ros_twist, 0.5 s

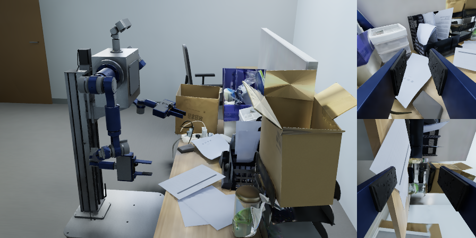R 202 -220 87, 100 -2 -1, 1 0 100, 60. L 336 207 241, 93 -33 -17, -36 -92 -16, 31. Camera 520 -1775 940, -10 93 -34, 99 10 0

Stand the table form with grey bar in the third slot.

right_twist: {linear: {x: 0.024, y: -0.007, z: -0.072}, angular: {x: 0.01, y: 0.01, z: -0.01}}
right_gripper: {position: 0.061}
left_twist: {linear: {x: 0.000, y: 0.000, z: 0.000}, angular: {x: 0.00, y: 0.00, z: 0.00}}
left_gripper: {position: 0.029}
